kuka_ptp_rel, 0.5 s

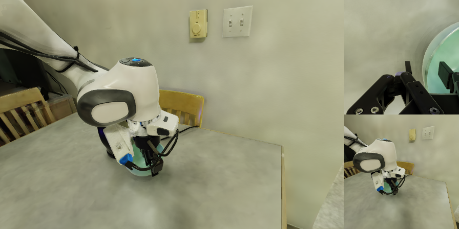R joints -7 34 -12 -112 25 147 -9, 593 -188 62, 8 10 -99, 51 85 13, 45. Camera 279 -473 460, 76 46 -45, 48 -87 -8

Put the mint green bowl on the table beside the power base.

PTP_REL {A1 -0.72, A2 -0.01, A3 0.75, A4 0.02, A5 -0.63, A6 0.15, A7 0.40}
GRIP(45.2)
